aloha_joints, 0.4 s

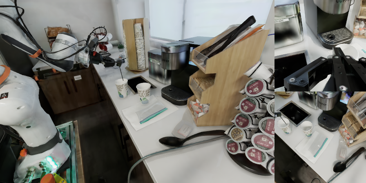R joints 5 -33 37 -158 -79 141 -56, 433 196 242, 87 -29 -39, -32 -95 -1, 3. Camera 225 -552 477, 33 81 -49, 90 -42 -9
[0.095, -0.569, 0.642, -2.756, -1.375, 2.469, -0.973, 0.03]

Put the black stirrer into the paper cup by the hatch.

[0.092, -0.490, 0.701, -2.668, -1.338, 2.398, -0.997, 0.00]
